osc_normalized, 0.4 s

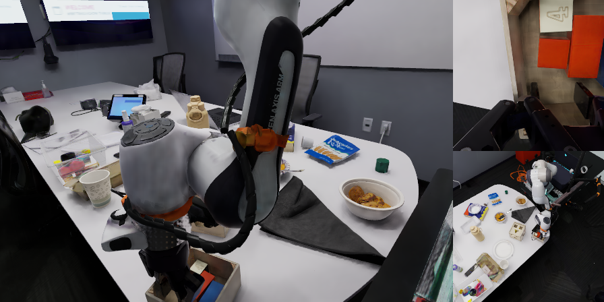R 398 425 36, 8 1 -100, -98 -20 -8, 43. Camera 68 550 483, 68 -60 -42, -68 -73 -8

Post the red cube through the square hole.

[0.016, -0.074, -0.003, 0.000, 0.000, 0.000, 0.02]
